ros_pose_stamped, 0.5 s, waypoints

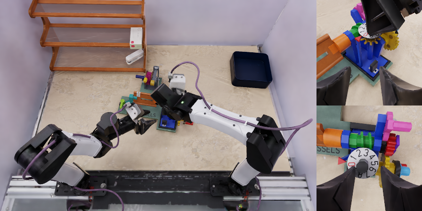R 291 -60 141, 68 -5 -73, -5 -100 2, 39. L 258 33 126, 52 -85 -9, -85 -53 -1, 46. Camera -154 12 966, 48 -1 -88, 0 -100 1
right_pose: {position: {x: 0.2911, y: -0.0604, z: 0.1407}, orientation: {x: 0.931, y: -0.020, z: 0.365, w: 0.020}}
right_gripper: {position: 0.0390}
left_pose: {position: {x: 0.2578, y: 0.0333, z: 0.1261}, orientation: {x: 0.644, y: -0.361, z: 0.590, w: 0.327}}
left_gripper: {position: 0.0459}

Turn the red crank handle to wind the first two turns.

right_pose: {position: {x: 0.2709, y: -0.0546, z: 0.1764}, orientation: {x: 0.925, y: -0.024, z: 0.378, w: 0.005}}
right_gripper: {position: 0.0389}
left_pose: {position: {x: 0.2578, y: 0.0333, z: 0.1263}, orientation: {x: 0.644, y: -0.360, z: 0.590, w: 0.327}}
left_gripper: {position: 0.0453}
